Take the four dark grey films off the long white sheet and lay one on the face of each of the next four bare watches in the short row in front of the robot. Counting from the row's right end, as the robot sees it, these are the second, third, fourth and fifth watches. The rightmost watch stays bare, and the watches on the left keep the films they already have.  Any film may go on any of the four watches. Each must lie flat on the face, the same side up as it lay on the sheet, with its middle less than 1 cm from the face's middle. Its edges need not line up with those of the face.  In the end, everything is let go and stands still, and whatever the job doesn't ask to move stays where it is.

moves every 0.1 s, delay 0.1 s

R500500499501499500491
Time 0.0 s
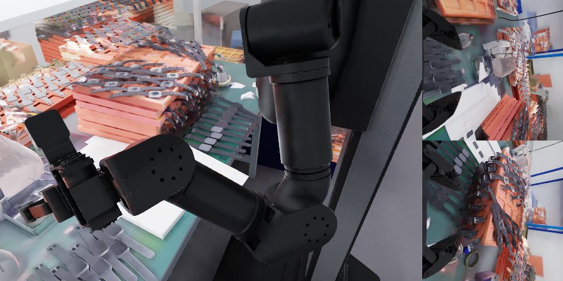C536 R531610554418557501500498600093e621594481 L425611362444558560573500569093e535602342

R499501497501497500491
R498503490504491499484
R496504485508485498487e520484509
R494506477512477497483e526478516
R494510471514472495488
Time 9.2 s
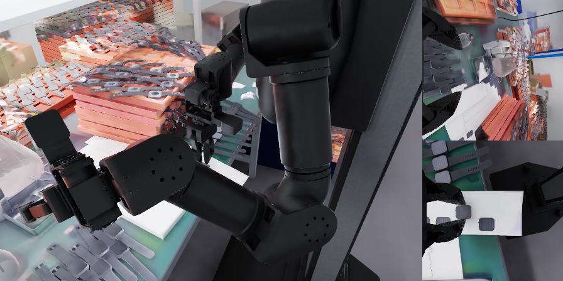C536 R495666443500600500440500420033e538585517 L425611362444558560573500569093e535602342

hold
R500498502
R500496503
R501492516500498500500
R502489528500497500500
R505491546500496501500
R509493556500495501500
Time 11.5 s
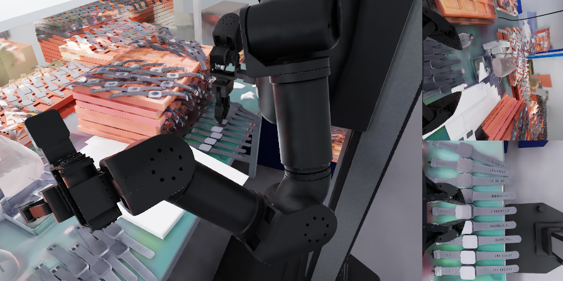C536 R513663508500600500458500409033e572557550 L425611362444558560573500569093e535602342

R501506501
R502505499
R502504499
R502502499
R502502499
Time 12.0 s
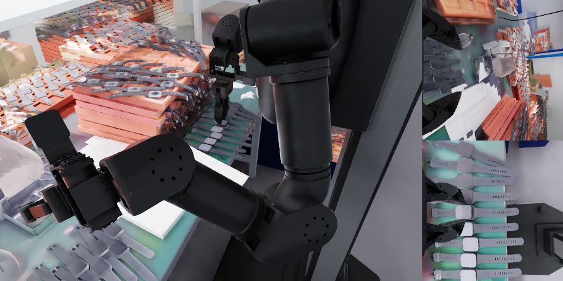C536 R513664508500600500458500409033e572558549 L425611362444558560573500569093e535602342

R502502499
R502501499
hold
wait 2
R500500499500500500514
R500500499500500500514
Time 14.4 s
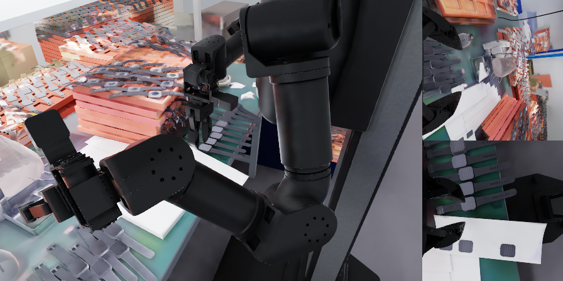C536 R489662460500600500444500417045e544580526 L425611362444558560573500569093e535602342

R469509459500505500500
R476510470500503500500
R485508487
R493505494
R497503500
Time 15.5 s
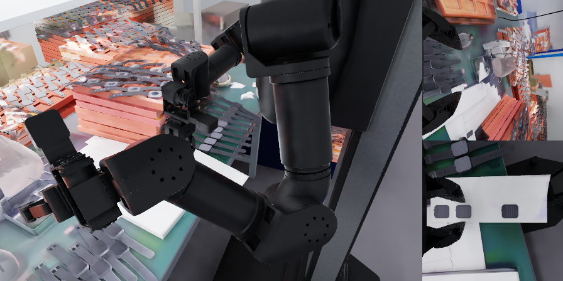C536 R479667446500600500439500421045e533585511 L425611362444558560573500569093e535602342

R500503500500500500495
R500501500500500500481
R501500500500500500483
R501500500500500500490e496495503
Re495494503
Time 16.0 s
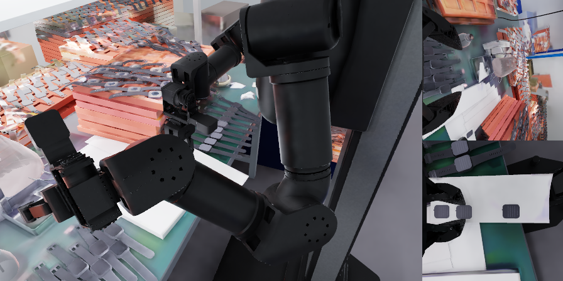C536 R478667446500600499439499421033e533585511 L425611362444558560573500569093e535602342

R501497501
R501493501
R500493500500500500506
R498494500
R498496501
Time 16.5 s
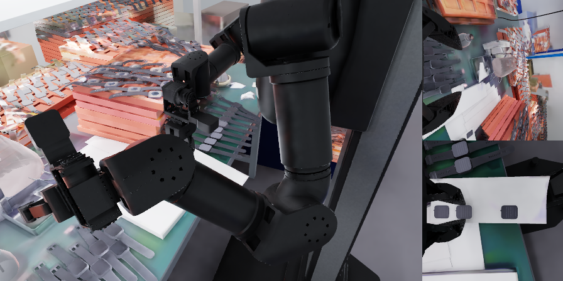C536 R479666446500600500440500420033e532584512 L425611362444558560573500569093e535602342

R498497500
R499498500
R499498500
R499498500
R499498500
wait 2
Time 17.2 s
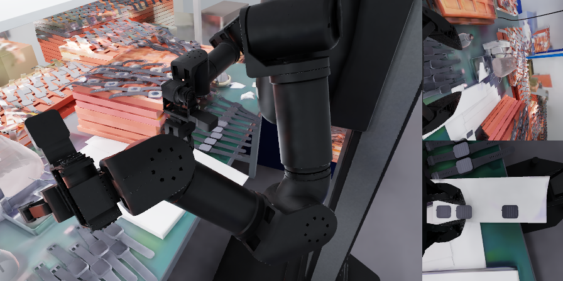C536 R479665446500600500439500420033e532583513 L425611362444558560573500569093e535602342

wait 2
R501498501
R502496503
R509493513500499500500
R516491523500498500500
R524492538500496500500
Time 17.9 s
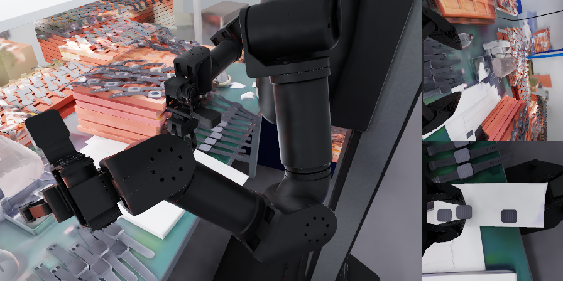C536 R483663451500600500441500420033e536581519 L425611362444558560573500569093e535602342

R530493547500495500500
R532496555500496500500
R531498556500495500500
R529499558500495500500
R527499559500495500500
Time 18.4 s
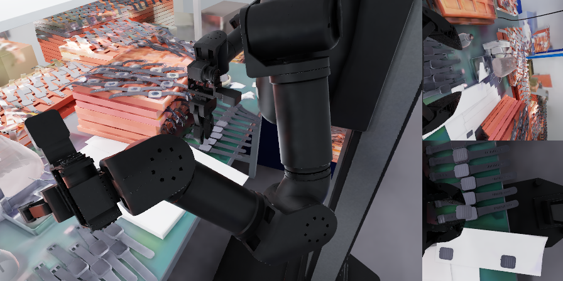C536 R499662478500600499449499414033e554572538 L425611362444558560573500569093e535602342

R527500560501495500500
R526500561501496501500
R525502560501496500500e539478515
R524505559501496500500e534481510
R517507547501497500500
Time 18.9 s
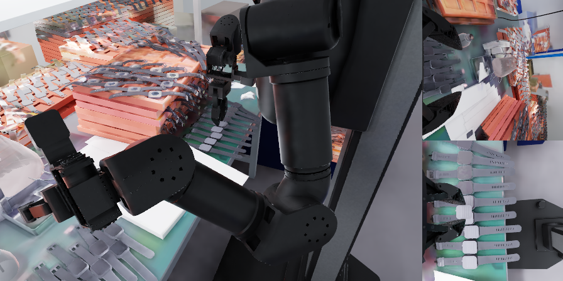C536 R512662507499600499458498409033e571560549 L425611362444558560573500569093e535602342

R514508539
R506506520500499500500
R502504512
R500502503
hold
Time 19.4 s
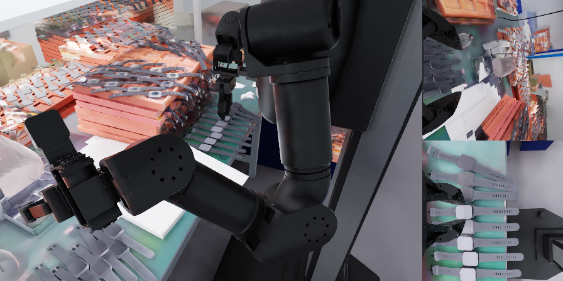C536 R516665517500600499460499409033e577556550 L425611362444558560573500569093e535602342

hold
hold
R500500501501500500514
R500500501500500500514
R500500500500500500511
hold
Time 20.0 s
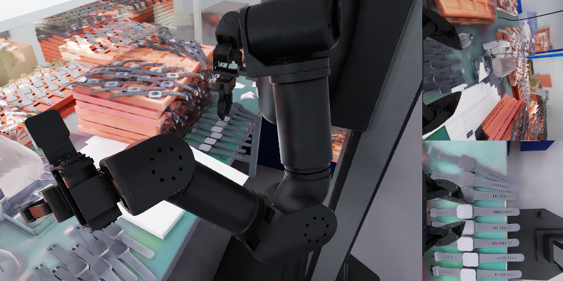C536 R516665517500600500460500408044e577556550 L425611362444558560573500569093e535602342

hold
hold
hold
R499498498
R499496497
R493493484500501501500
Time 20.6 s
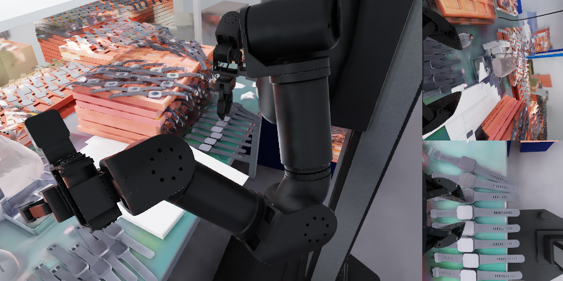C536 R517665517500600500460500409045e576557550 L425611362444558560573500569093e535602342

R487491473501502503500
R480492454501503504500
R477495443501504504500
R472497436500503504500
R471499438501503504500
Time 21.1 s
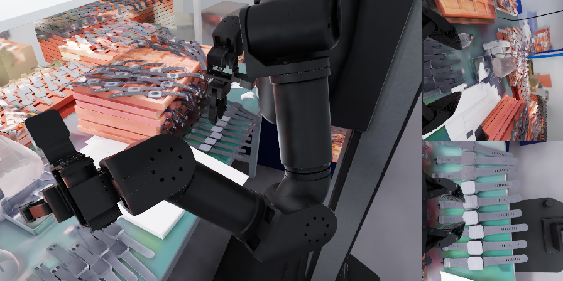C536 R505661497494600505452501412045e568566544 L425611362444558560573500569093e535602342

R468500439501504504500e468544467
R467501440501504504500e468543461
R460502445501505504500
R457501448501505504500
R454504455502505504500
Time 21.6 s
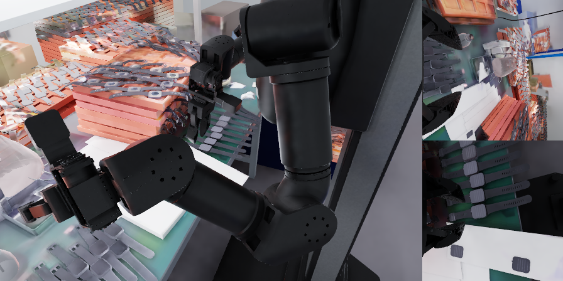C536 R485661469487599510444501417045e550583527 L425611362444558560573500569093e535602342

R453506459502504504500
R460508472502504503500
R468509481501503502500
R482508491
R492505497
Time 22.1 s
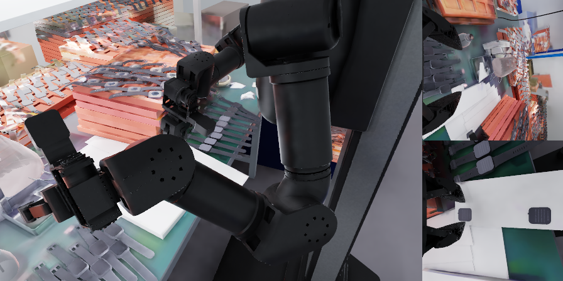C536 R468665455483598512439499421045e536587511 L425611362444558560573500569093e535602342

R498502500
hold
hold
hold
R500502499
R500505499
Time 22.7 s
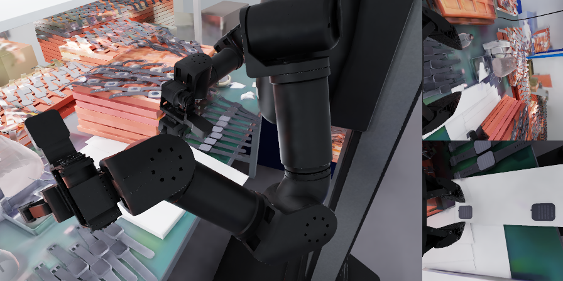C536 R467666455483598513439500421045e535588510 L425611362444558560573500569093e535602342

R501505499501500501495
R501503499501500500495
R502501498500500499481
R501500500499500500483
R500500501500500500490e496495504
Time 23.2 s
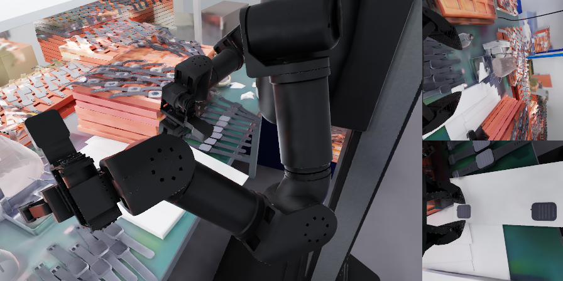C536 R467667455482598513439500420033e535588509 L425611362444558560573500569093e535602342

Re495494504
R500496501
R501493500
R500493499499500500506
R498495500
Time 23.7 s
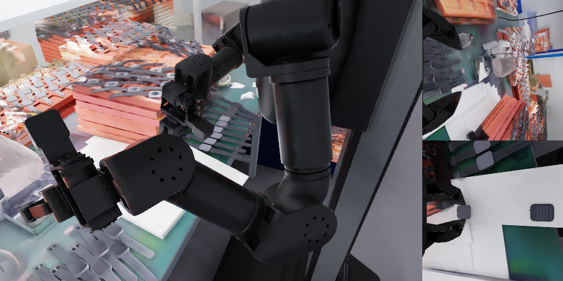C536 R468665455483598513440500420033e534587510 L425611362444558560573500569093e535602342

R499497501
R499498501
hold
hold
R501497501
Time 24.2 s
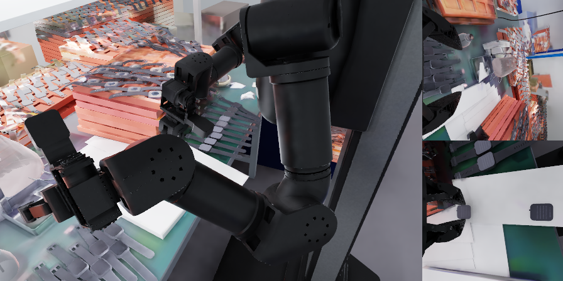C536 R467665455483598513440500420033e535586512 L425611362444558560573500569093e535602342

R502496502
R514495508
R524493514500499500500
R537495525500497499500
R545496533499496499500
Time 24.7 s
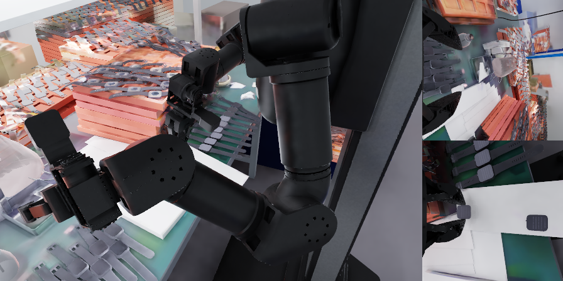C536 R476661461482598513441500419033e542584520 L425611362444558560573500569093e535602342

R548499541500496499500
R546500544500495499500
R543501546499495499500
R541500549499496499500
R539500552500497499500
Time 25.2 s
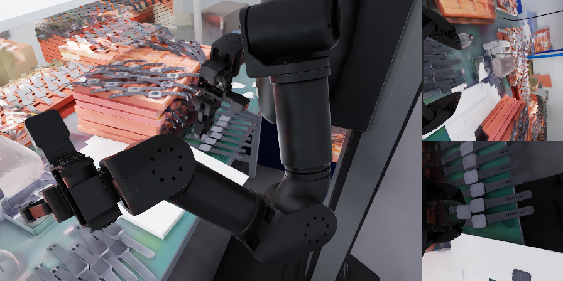C536 R498661485482598510448499414033e563574539 L425611362444558560573500569093e535602342

R536500553500497499500
R533501555500497499500
R530501557500497499500
R527502557501497499500
R524504558501497500500
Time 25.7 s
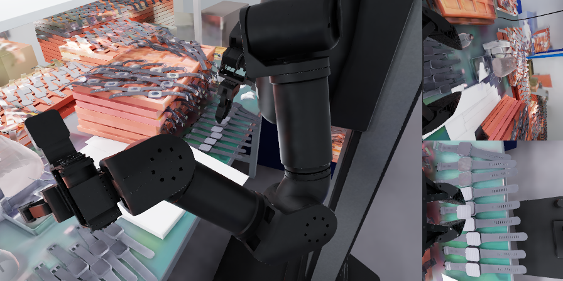C536 R515662511483598508455499411033e583556550 L425611362444558560573500569093e535602342

R518506547
R514507538501499499500
R507506519
R503504511
R501502501
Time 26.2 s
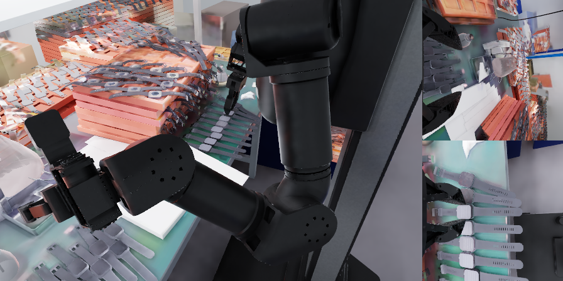C536 R521665527483598508458500409033e590548551 L425611362444558560573500569093e535602342

hold
hold
hold
R501501500500500500514
R500500500500500500514
R500500500500501500511
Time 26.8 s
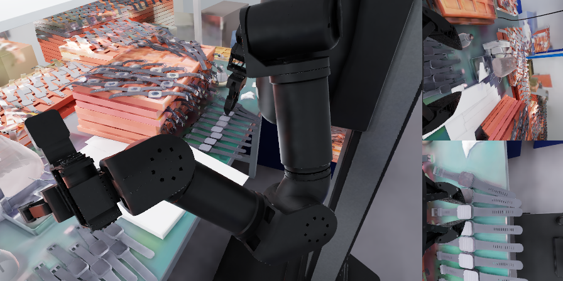C536 R521665527483598508458500409042e590548551 L425611362444558560573500569093e535602342

hold
hold
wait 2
R499498499
R499496497
R493493483499501500500
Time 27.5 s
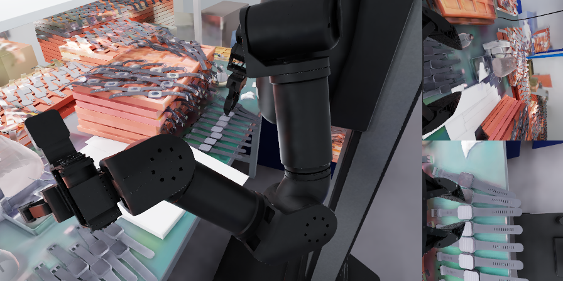C536 R521665526484598508457500410045e589549551 L425611362444558560573500569093e535602342

R487491471499501499500
R478491451498502499500
R474493439498503499500
R475496429496502498500
R477499429496503497500
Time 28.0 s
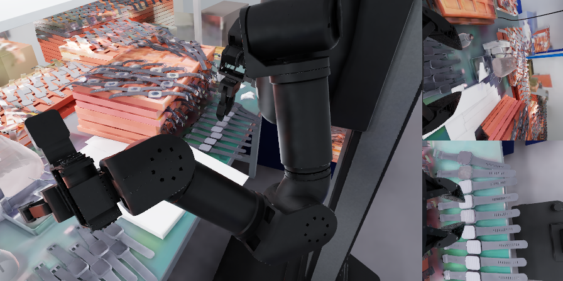C536 R512661504488599507451501413046e578561547 L425611362444558560573500569093e535602342

R479499428497503498500e466550473
R482500428497503498500e468551466
R485501427496504497500
R485500429497504497500
R488500428497503497500
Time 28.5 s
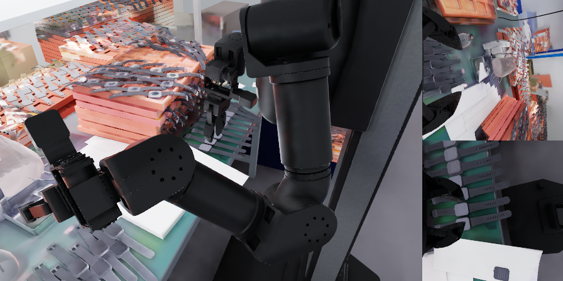C536 R503661468494600504445500417046e560582531 L425611362444558560573500569093e535602342

R492502427497503497500
R497506429498503497500
R502509431498503497500
R505512444498503498500
R506513459498502498500
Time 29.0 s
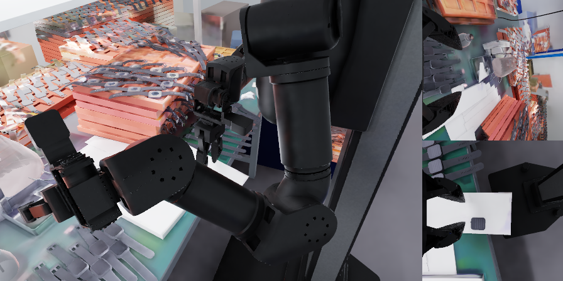C536 R501664434498600500440499420046e547595510 L425611362444558560573500569093e535602342

R505511479e490501486
R502507490e489496496
R498503499
hold
hold
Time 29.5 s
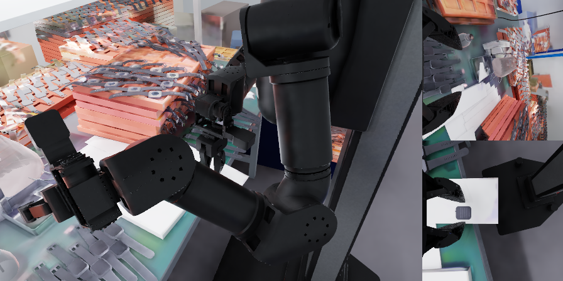C536 R502667429500600500439500421046e544596503 L425611362444558560573500569093e535602342

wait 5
R499503500
R499506500
R500505500501500500495
R500502500500500500495e492495502
R500501500500500500481e491494504
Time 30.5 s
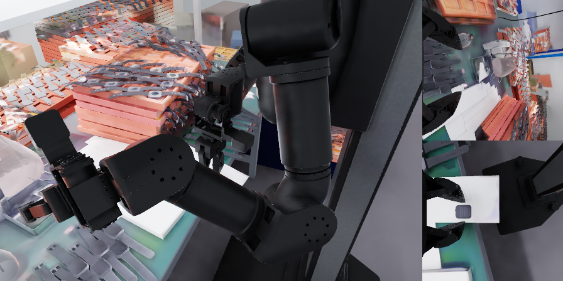C536 R501669428500600499439499421043e543596503 L425611362444558560573500569093e535602342

R501501501501499500483
R501501501501499500489
R501501501
R501498502
R501494501e491493505
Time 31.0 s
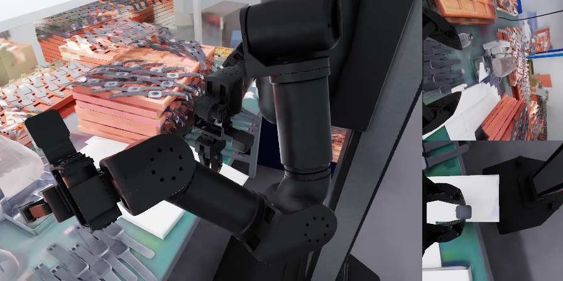C536 R501668428499600500439500421033e541594504 L425611362444558560573500569093e535602342

R501494501500500500506e490492505
R498494500
R500497500
R500498500
hold
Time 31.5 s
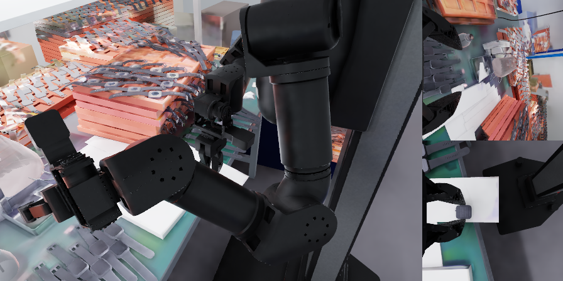C536 R502667428499600500439500420033e539592505 L425611362444558560573500569093e535602342

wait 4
R500497502
R499494503
R498490516
R496488529
R497490548e507478543
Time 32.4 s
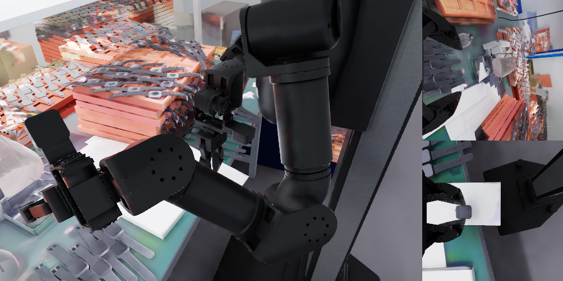C536 R502664435500600500440500420033e541589512 L425611362444558560573500569093e535602342

R499491559e513472551
R502495568501499501500
R505498567
R508499567
R510499567500500500500
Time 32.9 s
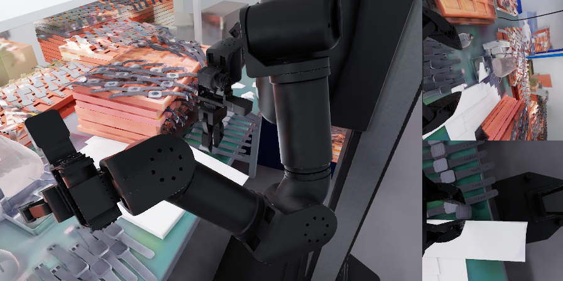C536 R505662467500600500441500420033e553576534 L425611362444558560573500569093e535602342

R513499567
R514498567501500500500e543472526
R517498566e544473520
R518500566500500500500
R520501567
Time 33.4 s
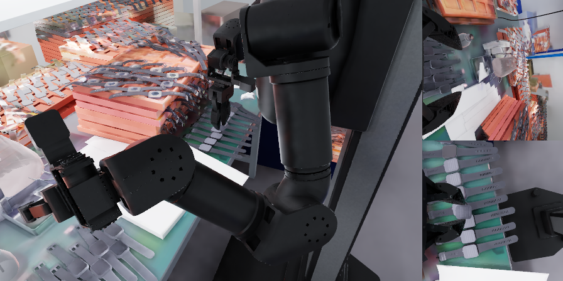C536 R514661500500600499443499418033e573560548 L425611362444558560573500569093e535602342

R520501568
R520503566
R520505565502500501500
R516506552
R513507539
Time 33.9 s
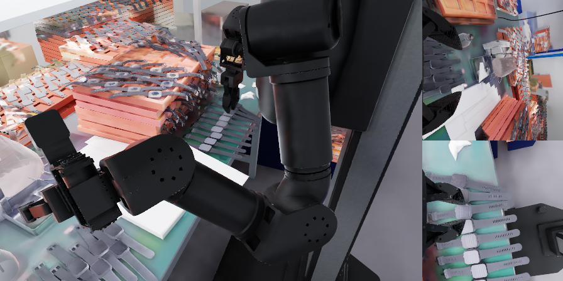C536 R524663530500600500443499418033e586549552 L425611362444558560573500569093e535602342

R506506521
R503505511
R501502502
hold
hold
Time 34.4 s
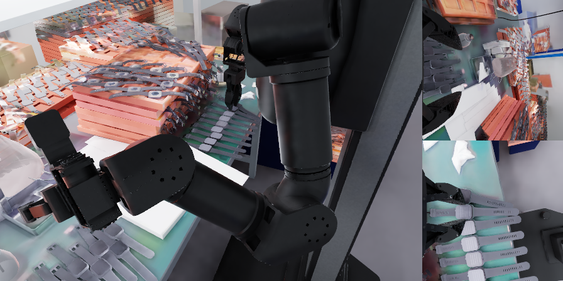C536 R526665536499600500443499418033e587547552 L425611362444558560573500569093e535602342

hold
hold
R501501500500500499514
R501501500500500499513
R500501500500500500511
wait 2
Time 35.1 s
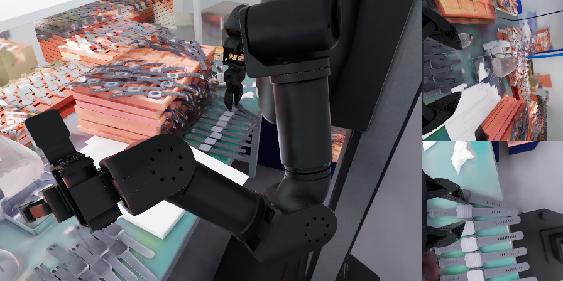C536 R526665536500600500443500418045e587547552 L425611362444558560573500569093e535602342

hold
hold
R499495499
R499491497
R497479493
R496469491
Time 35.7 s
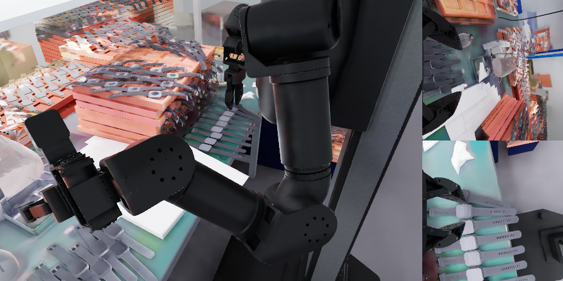C536 R527662534501600500443501418046e588546552 L425611362444558560573500569093e535602342

R493461489
R493458487
R493464489
R494471492
R497484497
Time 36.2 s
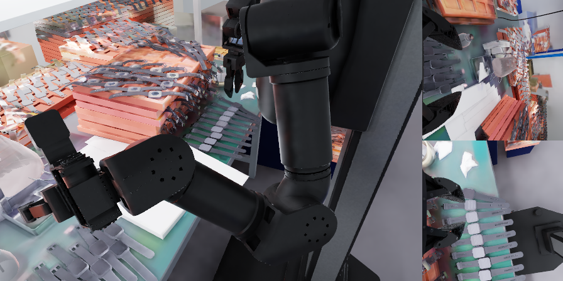C536 R525644529501600500443500418046e592541552 L425611362444558560573500569093e535602342

R497494499
R499498500
hold
hold
hold
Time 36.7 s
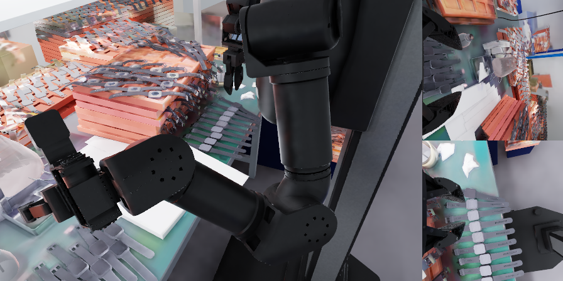C536 R524643528500600500443500418046e593540552 L425611362444558560573500569093e535602342

hold
hold
hold
hold
hold
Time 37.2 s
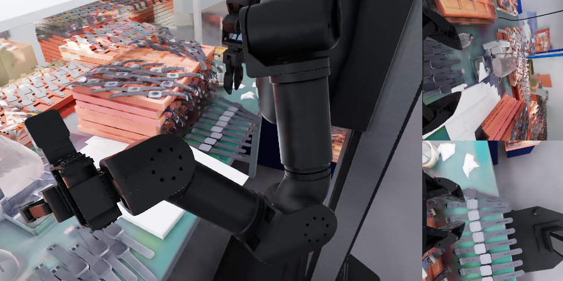C536 R524642528500600500443500418046e593540552 L425611362444558560573500569093e535602342

hold
hold
hold
hold
hold
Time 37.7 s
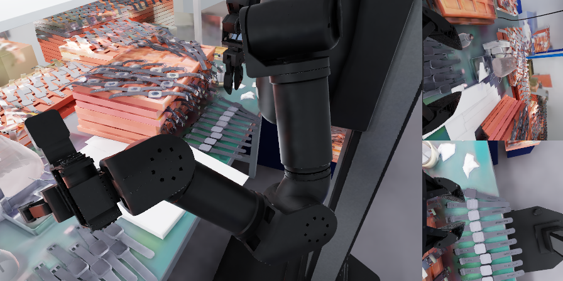C536 R524642528500600500443500418046e593540552 L425611362444558560573500569093e535602342

done
